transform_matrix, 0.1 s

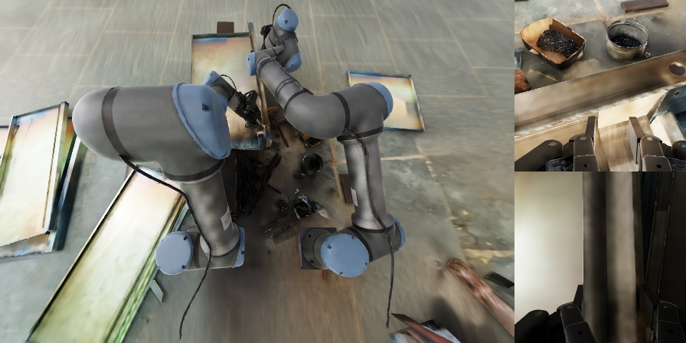R 897 22 282, 29 39 -87, 12 -92 -37, 51. L 570 -9 231, -15 -68 -72, -98 20 1, 31. Camera 65 13 948, 33 0 -94, 1 -100 1
right matrix: 0.948 0.120 0.294 0.897 -0.006 -0.920 0.392 0.022 0.317 -0.374 -0.872 0.282; gripper: 0.051
left matrix: -0.135 -0.979 -0.150 0.570 -0.705 0.202 -0.680 -0.009 0.697 0.014 -0.717 0.231; gripper: 0.031

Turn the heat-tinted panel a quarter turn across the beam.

right matrix: 0.948 0.120 0.294 0.897 -0.006 -0.920 0.392 0.022 0.318 -0.374 -0.871 0.281; gripper: 0.010
left matrix: -0.107 -0.988 -0.112 0.569 -0.712 0.155 -0.685 0.004 0.694 0.006 -0.720 0.244
